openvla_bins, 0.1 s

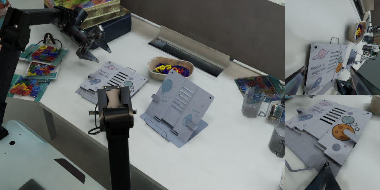R -110 48 1445, -4 -21 98, 100 -2 4, 0. L -165 -163 1574, 72 61 33, 62 -38 -68, 87. Camera 1054, 1 -72 -70

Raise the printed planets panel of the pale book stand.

128 128 128 128 128 128 0 129 128 130 128 128 124 254
